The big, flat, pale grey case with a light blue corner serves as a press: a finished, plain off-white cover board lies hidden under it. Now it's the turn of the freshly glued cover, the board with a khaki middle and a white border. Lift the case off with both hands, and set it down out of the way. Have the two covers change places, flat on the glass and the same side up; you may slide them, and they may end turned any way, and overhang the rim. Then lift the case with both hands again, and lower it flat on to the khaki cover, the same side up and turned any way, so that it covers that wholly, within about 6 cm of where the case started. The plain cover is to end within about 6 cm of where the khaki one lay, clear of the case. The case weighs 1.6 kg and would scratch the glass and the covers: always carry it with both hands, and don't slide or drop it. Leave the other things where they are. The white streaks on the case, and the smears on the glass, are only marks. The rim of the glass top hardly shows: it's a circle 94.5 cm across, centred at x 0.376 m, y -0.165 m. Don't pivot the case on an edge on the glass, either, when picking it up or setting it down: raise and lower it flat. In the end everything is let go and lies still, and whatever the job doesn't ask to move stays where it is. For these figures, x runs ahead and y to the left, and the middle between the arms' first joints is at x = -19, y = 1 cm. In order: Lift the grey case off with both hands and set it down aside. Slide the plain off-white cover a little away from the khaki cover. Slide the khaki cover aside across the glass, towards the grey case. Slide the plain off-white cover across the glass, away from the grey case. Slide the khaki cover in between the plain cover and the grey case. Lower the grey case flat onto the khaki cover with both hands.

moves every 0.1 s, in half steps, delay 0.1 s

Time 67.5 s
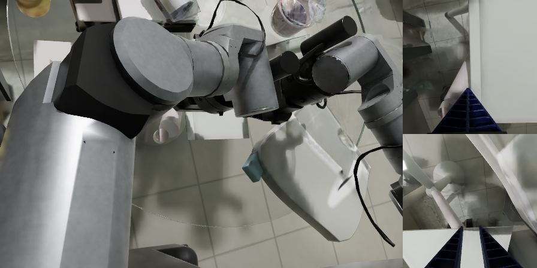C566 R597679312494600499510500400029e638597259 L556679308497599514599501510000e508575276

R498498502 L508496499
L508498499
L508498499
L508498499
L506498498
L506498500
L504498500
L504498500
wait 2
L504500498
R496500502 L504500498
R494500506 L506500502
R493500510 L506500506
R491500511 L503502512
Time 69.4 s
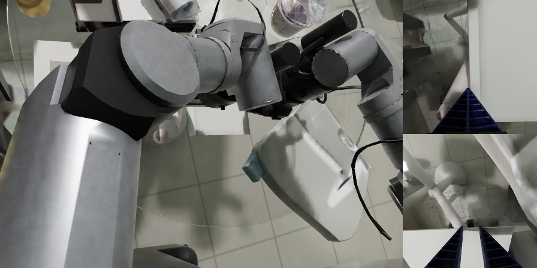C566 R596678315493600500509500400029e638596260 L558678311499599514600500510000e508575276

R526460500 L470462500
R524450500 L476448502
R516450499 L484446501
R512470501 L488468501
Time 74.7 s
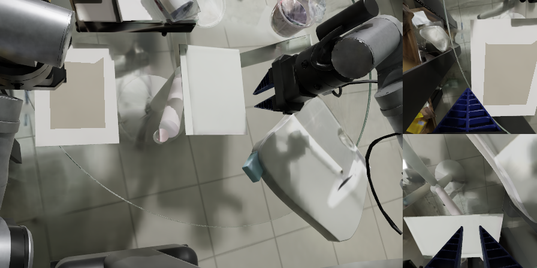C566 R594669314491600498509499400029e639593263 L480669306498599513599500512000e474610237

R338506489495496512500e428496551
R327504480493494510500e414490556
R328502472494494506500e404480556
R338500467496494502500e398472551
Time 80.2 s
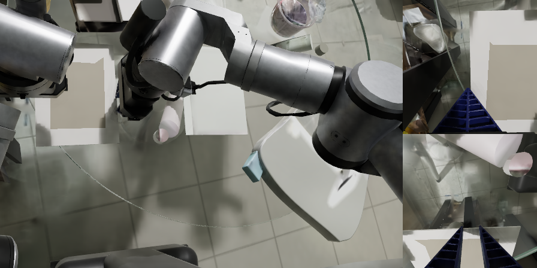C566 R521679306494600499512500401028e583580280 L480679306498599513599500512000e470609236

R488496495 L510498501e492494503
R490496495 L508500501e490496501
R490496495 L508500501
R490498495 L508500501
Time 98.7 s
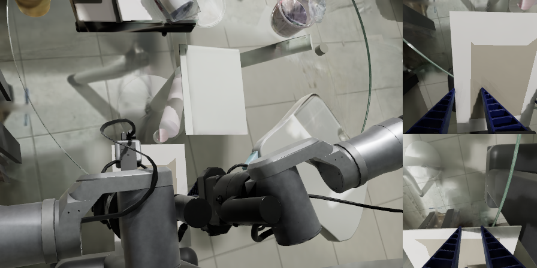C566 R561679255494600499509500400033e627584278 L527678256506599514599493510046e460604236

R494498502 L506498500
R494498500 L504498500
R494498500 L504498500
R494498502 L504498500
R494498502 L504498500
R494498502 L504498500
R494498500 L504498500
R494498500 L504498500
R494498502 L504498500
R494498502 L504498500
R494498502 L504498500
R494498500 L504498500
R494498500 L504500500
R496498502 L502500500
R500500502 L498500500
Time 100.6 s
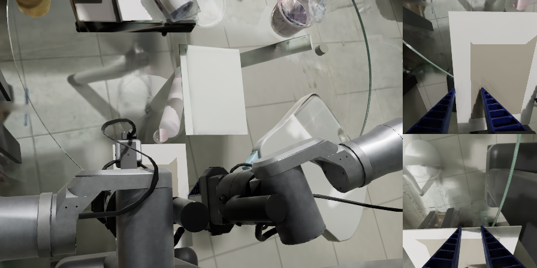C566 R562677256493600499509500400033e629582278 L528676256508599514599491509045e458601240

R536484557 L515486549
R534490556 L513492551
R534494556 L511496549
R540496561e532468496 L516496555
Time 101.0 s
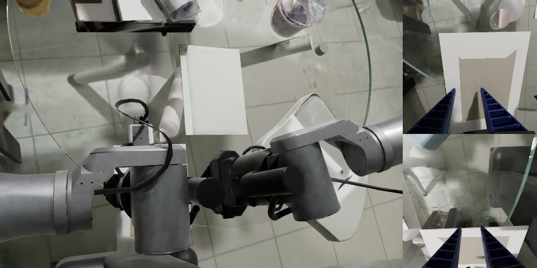C566 R566674263492600499510500400033e634576279 L532673262509599514599490509045e462601245

R545496573e534466494 L522496566
R529498546 L507498545e519480541
R531498546 L507500543e519478539
R538498553 L517500551
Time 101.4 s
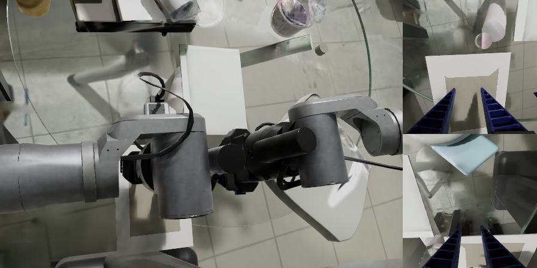C566 R572673274492600499510500401033e639570279 L539672273509599514599490509045e469600252

R549498574 L524498562
R533498546 L509500545
R537502545 L513504541
R547506547 L527506546
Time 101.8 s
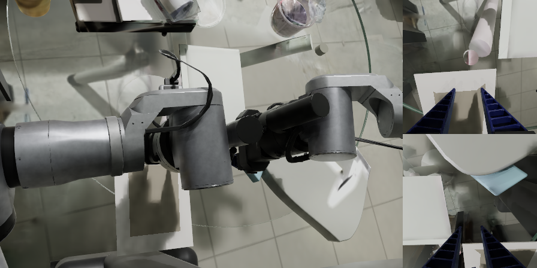C566 R578672284492600499510500400033e642566279 L544672280509599514599490508045e475598257

R560506564502504496500 L534504556
R541504539 L513506541
R540506537 L513506541
R541506539 L519506543
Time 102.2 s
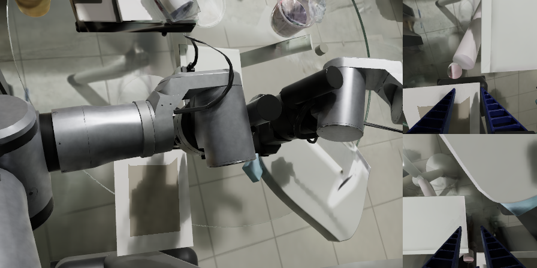C566 R585673293492600500509501400033e645563278 L552672288509599514599490508045e484598261

R547506545 L521504546
R538504535 L511504539
R532504528 L508502533
R529504522 L504502528e516474523
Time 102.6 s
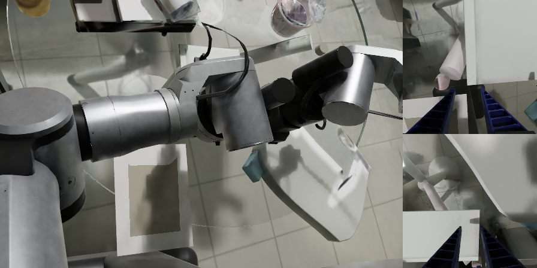C566 R591674300492600500510500400033e646562277 L558674294509599513599490508045e492596263

R523504518 L500502526e512472525
R521504513 L494502526504498506500
R519502509 L493502522
R518502507 L493502520
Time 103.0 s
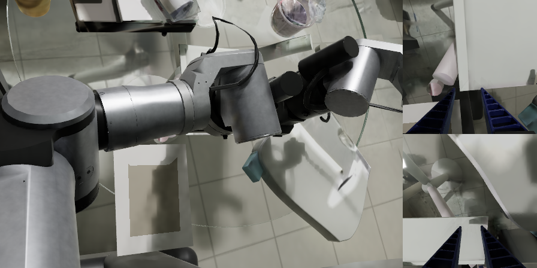C566 R594674304492600500510501400033e646562277 L562674297509599513599490508045e496593266

R518504507 L491502519
R518504507 L493500522
R518504505 L493500522e503476518
R514502503 L491498519e499474520
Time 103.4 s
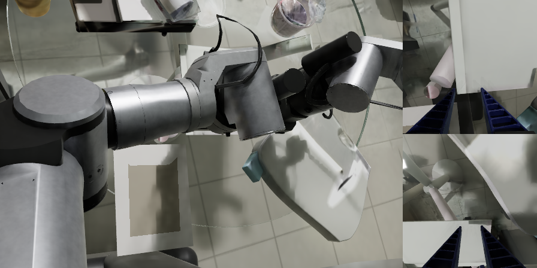C566 R596675306492600500510501400033e646562277 L563674298509599513599490508045e498593267

R512502499 L483500519
R510502499 L481500517
R510502497 L481500515
R508502497 L483500513
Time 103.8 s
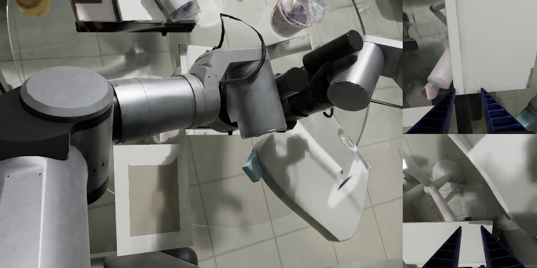C566 R596675307492600500510501400033e646562277 L564674299509599513599490508045e499591268

R508502497 L483500513
R508502497 L489500509
R506502498 L491500507
R504502498 L496500504
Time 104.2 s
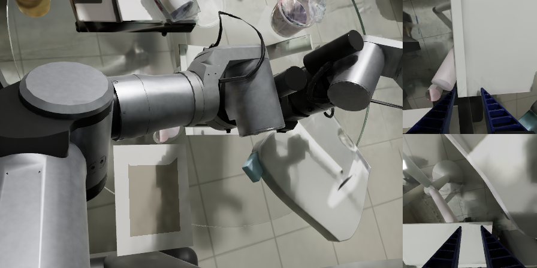C566 R597675307493600500509501400033e646562277 L562674300507599514599492509045e498590269

hold
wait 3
R500510500 L500510500
R500520500 L502518500
R498520500 L502520498
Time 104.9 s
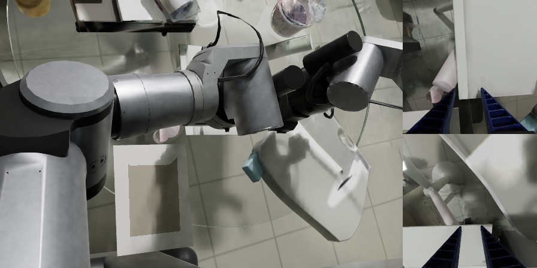C566 R598676306493600500509500400033e646562277 L562675301507599515599492509045e499590269

R498514502 L502516496
R496508502 L502512498
R496506502 L502508496
R494504502 L504504496e503490508
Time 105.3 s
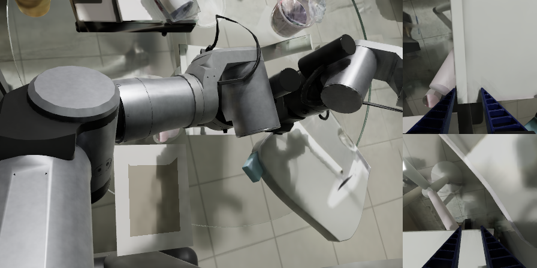C566 R597679306493600499509500400033e645564277 L562678301507599515599492509045e500590268

R490502501 L508502497e505486510
R488502499 L508502499
R486502499 L508500499
R486502497 L508500499
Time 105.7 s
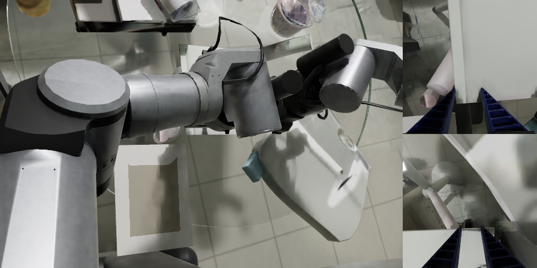C566 R597679307494600500508500400034e645564277 L563678301507599515599492509045e501589269

R486500497 L506498498
R486498497 L506498498
R486498497 L506496496
R476498494 L496496496e487488509
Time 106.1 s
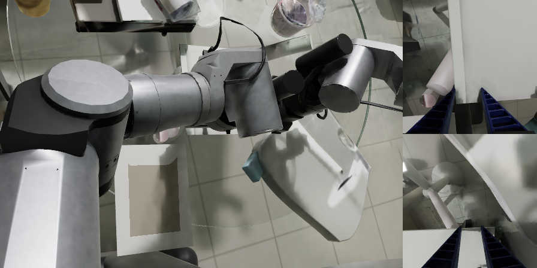C566 R597679307494600500508500400034e644564278 L563678301506599515599493510045e501589269

R468498494 L488496495e479488511
R451498491 L472496494
R441498490 L461498487
R429498487 L451500483
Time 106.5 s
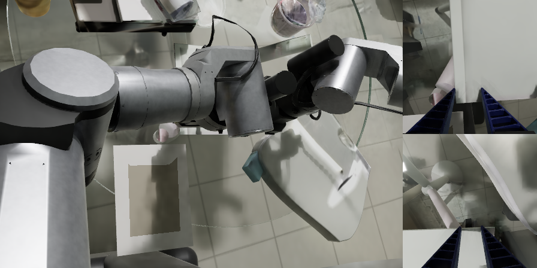C566 R593679306495600500508500400034e643565278 L560677300506599515599493510045e497587271

R500500500500500500500 L500500500
R500500500500500500500 L500500500
R522504507502508494500 L520502503
R480500499 L520500499
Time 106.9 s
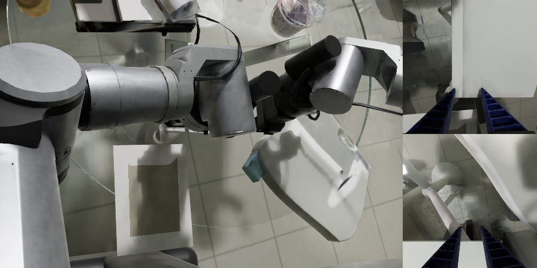C566 R592679306496600500506500400034e642565279 L554677299506599515599492509045e491587271

R506500500 L508500501
R508500501
R506500500
hold
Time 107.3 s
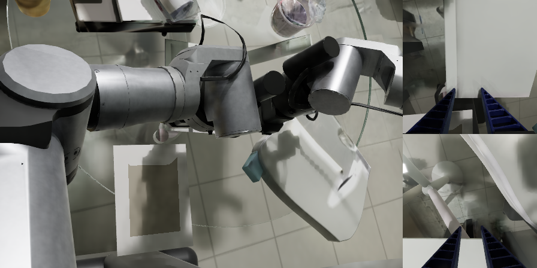C566 R592679306496600500507501400034e642565279 L555677299506599515599492509045e492587271

hold
R496494500 L498494500
R494488500500502502500 L496488502
R490486501500504502500 L490488505500504500500
R488488503500504502500 L487492507500506500500
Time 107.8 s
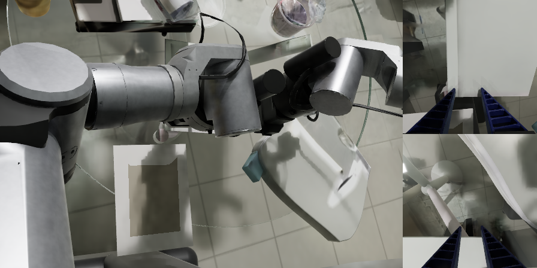C566 R591678305495600500506500400034e642565279 L555677300507599514599492509045e492587271

R488490501 L487494507500506500500
R488492501500504502500 L492494505
R490492503 L494494504500504498500
R490494503 L494496504
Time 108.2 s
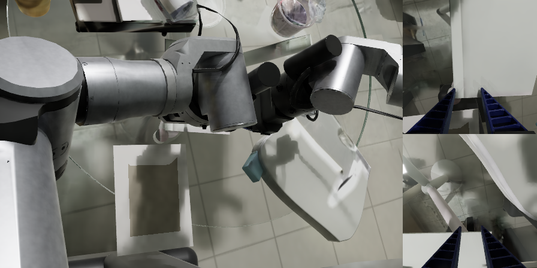C566 R590677305494600500503500400034e642564279 L552675301507599514600492505045e489586271

R490496501500502502500 L492498505500504500500
R488496501 L492498503
R492496501 L494498504
R494498502
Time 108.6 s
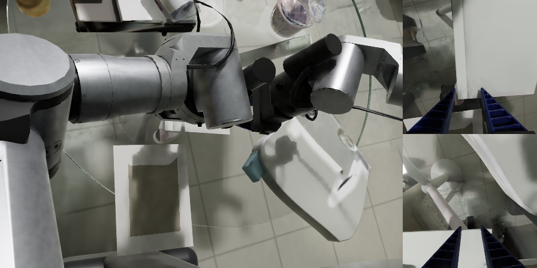C566 R589676305494600499502500400034e642564279 L551675302508599514600492503045e488585271

R496498502
R496498502
R496498504
R496498502
hold
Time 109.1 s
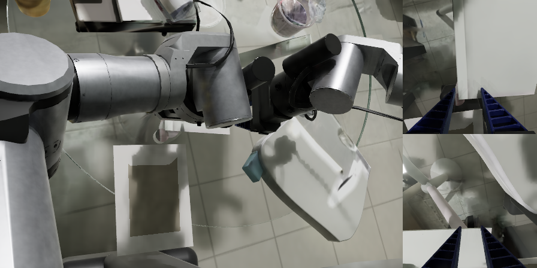C566 R588676305493600499502500400034e642564279 L551675302508599514600492503045e488585271

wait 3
Le499526484
Le500550466
L505504490e507560456
L500502496e511560453
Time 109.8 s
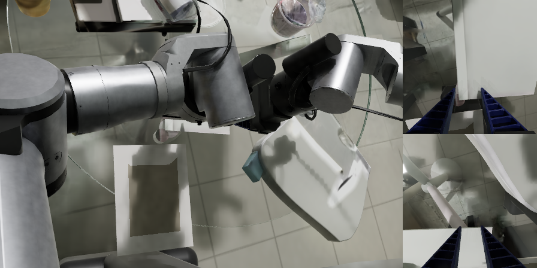C566 R588676305493600500502500400034e642564279 L551675302508599514600492502045e488590268

L496502498e511548461
L492504499
L490502501
L490502501
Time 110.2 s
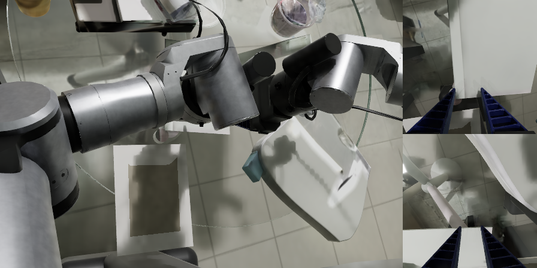C566 R588676305493600500502500400034e642564279 L552675302509599514600491502045e489595264

L494502500
hold
hold
hold
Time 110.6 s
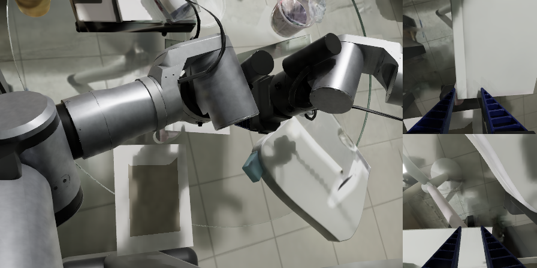C566 R588676305493600500502500400034e642564279 L551675302508599514600492503045e490597262

hold
hold
hold
R496506502 L498508500500502500500
R492514501 L498514500
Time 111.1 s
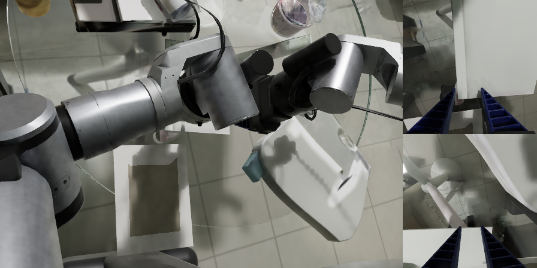C566 R588676305493600500502500400034e641565279 L551675302508599514600492502045e490597262

R494516502 L498516500
R500514498 L500514500
R502510498 L502510500
R500508496 L502506498e497490510
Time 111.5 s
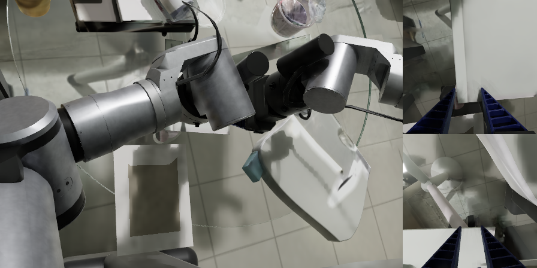C566 R586678306493600500502500400034e640566280 L551678302508599514600492502045e490598262

R496506498 L506504498e499488512
R492504497 L506502500
R492502497 L508500501
R490500497 L512500499
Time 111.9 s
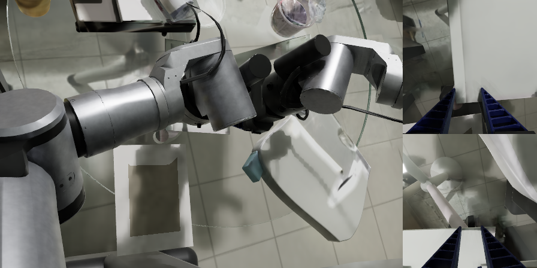C566 R585679306493600500502500400034e639567280 L552678302508599514600492502045e491597263

R490498497 L510498499
R490496497 L510496499
R488494497 L510494499e495486512
R488492497 L508492499e493484514
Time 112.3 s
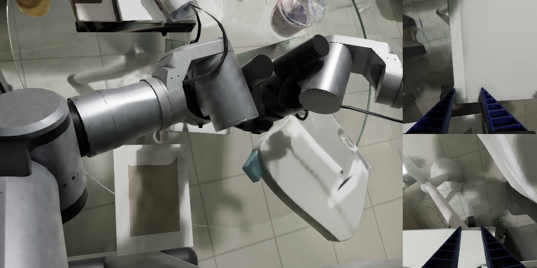C566 R585678306494600500502500400034e639567280 L552678302507599513600493503045e491596263

R482494497 L502492496502500496500
R476496496502496502500 L497494490502498496500
R461498491500492504500 L481498483500494498500
R449498488500490504500 L471498480500492498500
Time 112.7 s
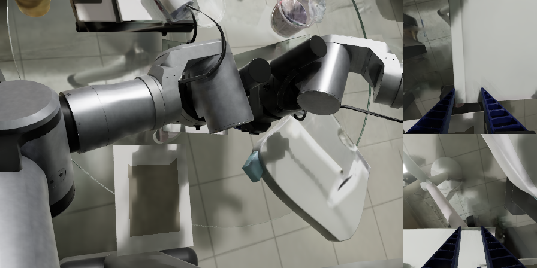C566 R583678305494600500503500400034e637567281 L549677300506599514600493505045e488595264

R441498490500492502500 L463498481
R438498492500492502500 L459496483500496496500
R434498493 L455496489
R434498493 L454496493
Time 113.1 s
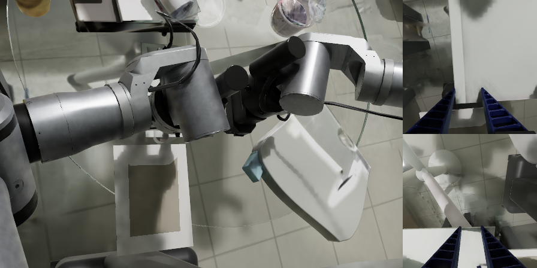C566 R573678303494600499509500400034e631569284 L539678297506599514599493510045e478596261

R432496493 L454496495
R434496493 L454496495
R432498495 L452496495
R432498493 L452496495
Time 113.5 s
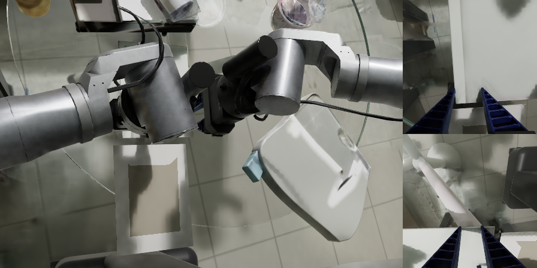C566 R561678302494600499509500400034e622571286 L527678296506599514599493510045e468594257

R434498493 L454496495
R434498495 L454496497
R434498495 L454496497
R432496493 L452496497
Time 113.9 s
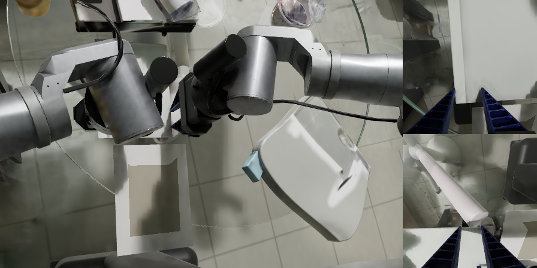C566 R549678301494600500509500400034e612573287 L515678294506599514599493510045e458592253

R436496494 L456496495
R442496494 L462496495
R456498495 L476496498
R464498496 L482496499
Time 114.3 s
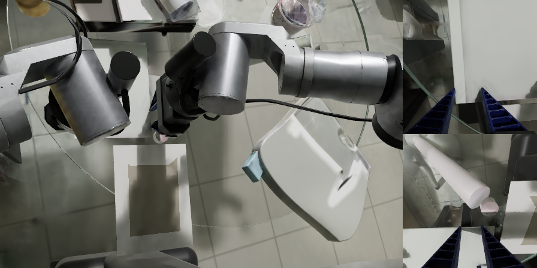C566 R538678300494600500509500400034e603575287 L505678293506599514599493510045e451588249

R468498496 L486496499
R470496496 L488496499
R474498498 L494496500
R478498498 L498498500
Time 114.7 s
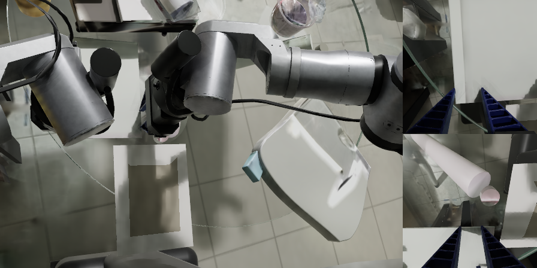C566 R533678299494600500509500400034e598576286 L500677293506599514599493510045e448586247

R480498499 L500498500
R480496497 L500496498
R480496497 L498496498
R480496497 L500498500
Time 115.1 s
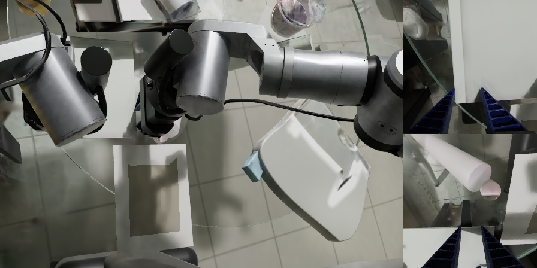C566 R531678299494600500509500400034e596576286 L498677293506599514599493510045e447586246

R484498497 L502498500
R488498499 L506498500
R490496499 L510498501
R490496499 L510498501
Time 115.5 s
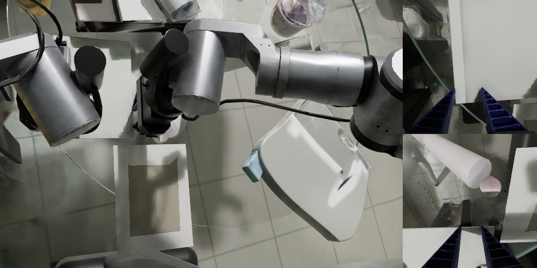C566 R530678299494600500509500400034e595576285 L496677293506599514599493510045e446585245

R490496497 L510498501
R490496497 L510498501
R490498497 L508498501
R490498497 L508498501
R490496497 L508498501
R492496497 L508498501
R492498497 L508498501
R492498497 L506498500
R506502500 L492500499
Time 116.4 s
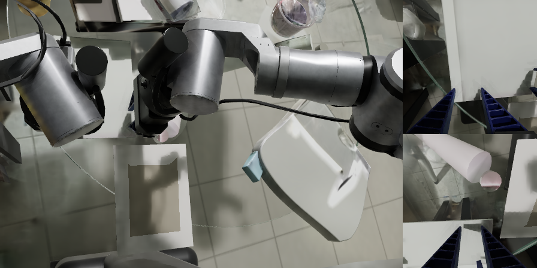C566 R528677298492600499509500400034e594576285 L499677293508599515599490509045e446585245

R506502502 L494500500
R506502502 L496500502
R504502502
hold
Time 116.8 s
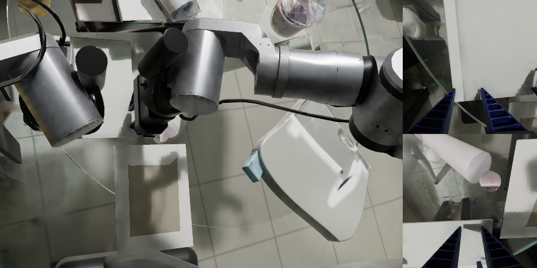C566 R528677298492600499509500400034e594576285 L498677293508599515599491509045e446585245

hold
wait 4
R511492487 L507492486
R520484473 L514484475
R533484458500500502500 L527486460
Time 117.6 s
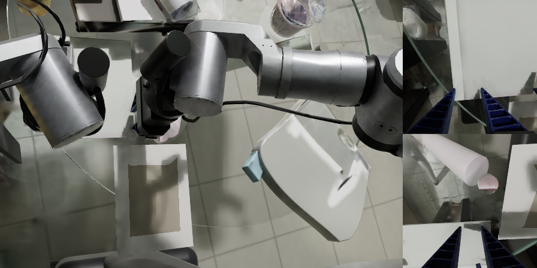C566 R529677298493600499509500400034e595576286 L498676292507599515599491510045e446585245

R542488449 L533490450
R546494443498498504500 L538494446
R544494441 L540494447
R546494441 L540496445
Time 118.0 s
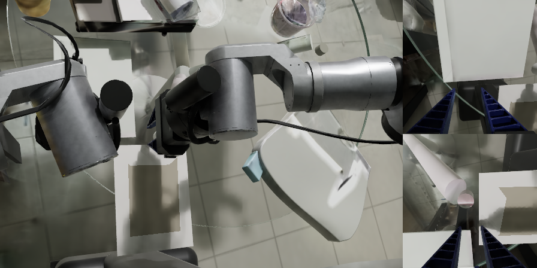C566 R539674288491600500508500400034e608574287 L504674283507599515599492510045e446586243

R546494441500498504500 L542496445
R546500439 L544498445
R546502437 L546502443
R544502437 L546504443
